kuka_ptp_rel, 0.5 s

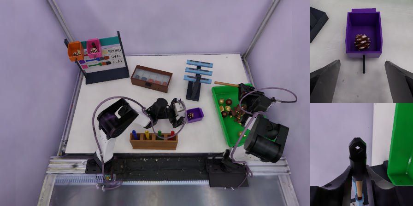R joints -30 83 24 48 -17 86, 379 -422 165, 96 -21 -20, -20 4 -98, 22. L joints -49 116 49 45 27 11, 270 -105 49, 21 -92 -34, -98 -22 -1, 79. Camera -157 29 973, 48 2 -88, 0 -100 -3

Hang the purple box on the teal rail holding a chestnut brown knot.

R: GRIP(0.0)
L: PTP_REL {A1 -1.40, A2 2.77, A3 3.29, A4 -0.20, A5 -1.39, A6 -0.44}
L: GRIP(86.6)
